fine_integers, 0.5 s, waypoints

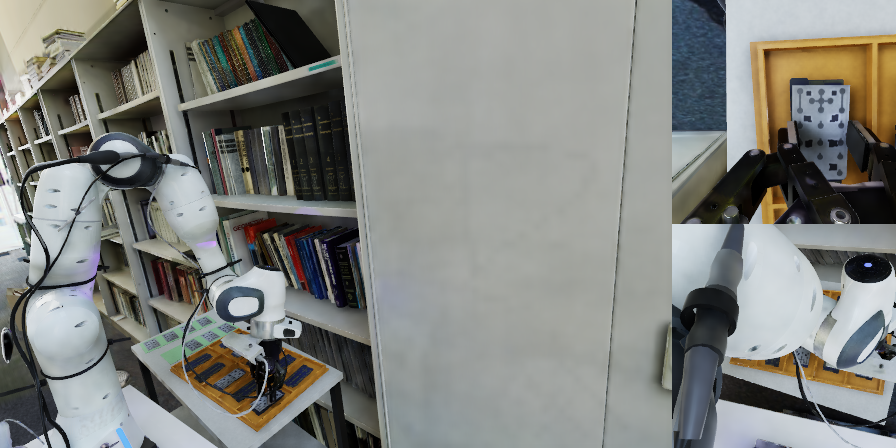R 300 -191 -1, -23 4 -97, 18 98 -1, 42. Camera -245 -837 643, 81 53 -25, 52 -84 -12
29951,-19123,-144,-2570,-28946,-222,4239

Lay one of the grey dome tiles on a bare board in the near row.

30037,-19237,-479,-2385,-29213,-227,3009
